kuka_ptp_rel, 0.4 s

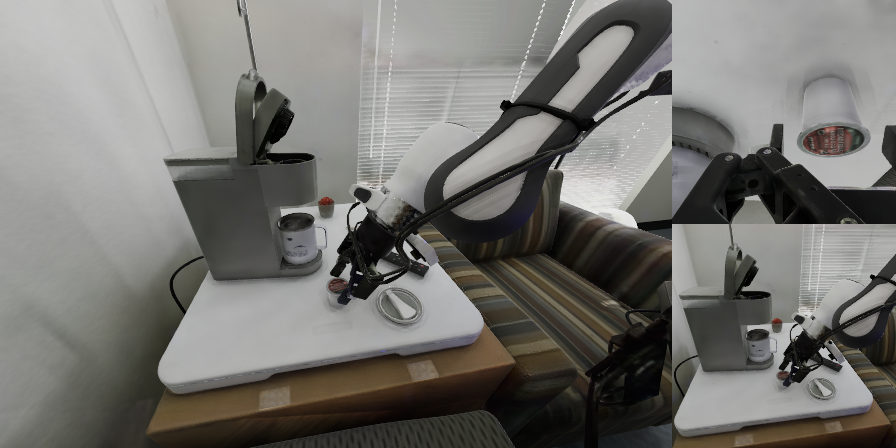R joints -28 59 38 -115 -17 181 -54, 628 202 43, 27 47 -84, -87 50 0, 73. Camera 393 409 375, 65 -57 -50, -67 -75 -2

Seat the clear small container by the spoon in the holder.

PTP_REL {A1 0.11, A2 0.25, A3 -0.09, A4 0.09, A5 -0.11, A6 0.33, A7 0.01}
GRIP(71.9)
